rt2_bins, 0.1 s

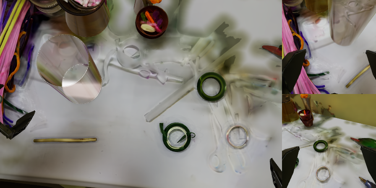R 164 -277 221, 89 35 -29, 36 -93 -3, 82. L 259 252 158, 58 -47 -67, -60 -80 4, 82. Camera 166 15 864, 16 -2 -99, 2 -100 2

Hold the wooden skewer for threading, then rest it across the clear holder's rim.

0 128 128 128 128 128 128 0 122 124 122 131 130 114 0
